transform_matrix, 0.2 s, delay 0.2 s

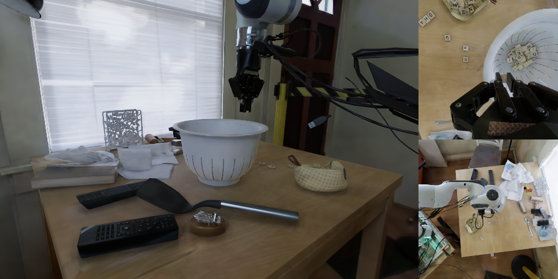R 585 -288 203, 3 1 -100, 57 82 3, 17. Camera 503 455 275, 24 -94 -23, -97 -25 1
matrix: -0.821 0.571 0.029 0.585 0.571 0.821 0.015 -0.288 -0.015 0.029 -0.999 0.203; gripper: 0.017

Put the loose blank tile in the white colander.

matrix: -0.916 0.401 -0.013 0.618 0.401 0.916 0.003 -0.256 0.014 -0.003 -1.000 0.171; gripper: 0.000
